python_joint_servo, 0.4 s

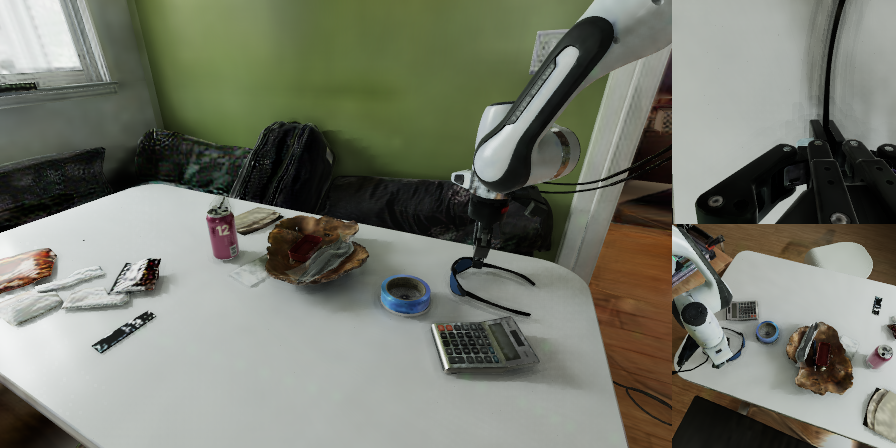R joints -10 33 -1 -122 5 157 -45, 553 -112 24, 0 0 -100, -49 87 0, 7. Camera 247 561 453, 69 -58 -44, -65 -76 -2
arm.servo_j([-0.169, 0.581, -0.014, -2.124, 0.093, 2.739, -0.789])
arm.gripper.move(0.007)

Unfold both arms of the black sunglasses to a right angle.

arm.servo_j([-0.169, 0.581, -0.015, -2.123, 0.093, 2.738, -0.789])
arm.gripper.move(0.038)
